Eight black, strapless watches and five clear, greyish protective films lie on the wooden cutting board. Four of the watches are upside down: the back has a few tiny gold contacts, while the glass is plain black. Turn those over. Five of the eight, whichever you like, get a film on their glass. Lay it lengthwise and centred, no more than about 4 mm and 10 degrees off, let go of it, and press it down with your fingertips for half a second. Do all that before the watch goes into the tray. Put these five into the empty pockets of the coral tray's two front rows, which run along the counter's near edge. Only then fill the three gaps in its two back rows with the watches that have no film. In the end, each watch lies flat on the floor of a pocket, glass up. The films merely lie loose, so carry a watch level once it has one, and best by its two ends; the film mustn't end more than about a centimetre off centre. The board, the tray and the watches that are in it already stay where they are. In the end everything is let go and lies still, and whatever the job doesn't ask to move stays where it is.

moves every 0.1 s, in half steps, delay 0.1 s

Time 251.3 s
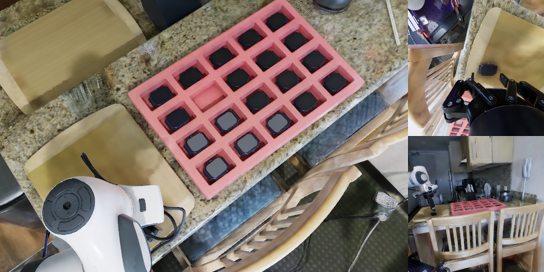C569 R469696278506599509418500557076e497586165

R482508503485496509500
R480504499489496507500
R482500497489498507500
R484500495489498507500
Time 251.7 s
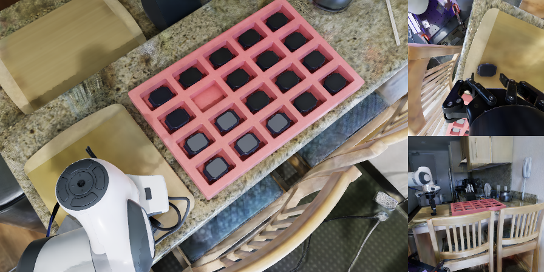C569 R468697279503600503418500557076e496585170

R490500499492498505500
R494502502
R498504502
hold
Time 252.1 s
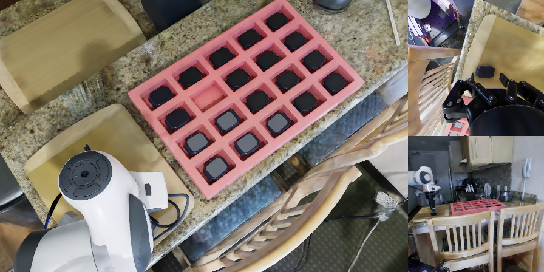C569 R467697279500600500417500556076e496585172

hold
hold
hold
hold
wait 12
